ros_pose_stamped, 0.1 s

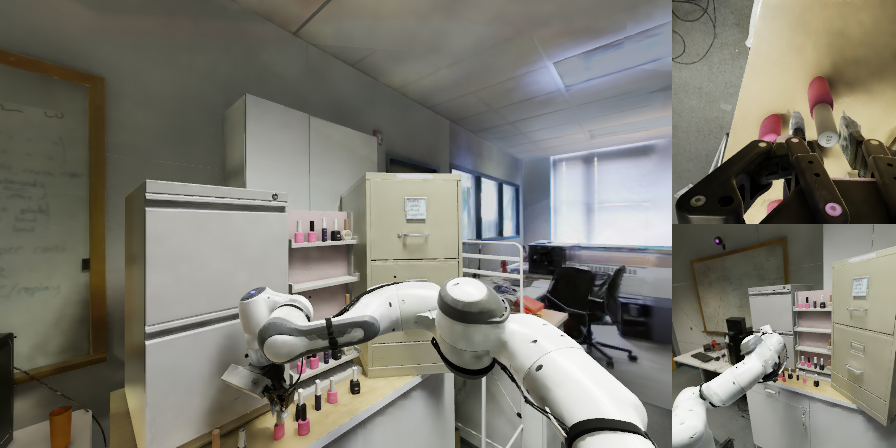R 706 107 66, 6 -23 -97, 96 29 -1, 33. Camera 35 452 573, 77 -63 1, -63 -77 -1
pose: {position: {x: 0.7064, y: 0.1070, z: 0.0660}, orientation: {x: 0.589, y: 0.799, z: -0.077, w: 0.093}}
gripper: {position: 0.0332}

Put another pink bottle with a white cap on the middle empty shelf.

pose: {position: {x: 0.7107, y: 0.1086, z: 0.0599}, orientation: {x: 0.592, y: 0.797, z: -0.073, w: 0.098}}
gripper: {position: 0.0003}
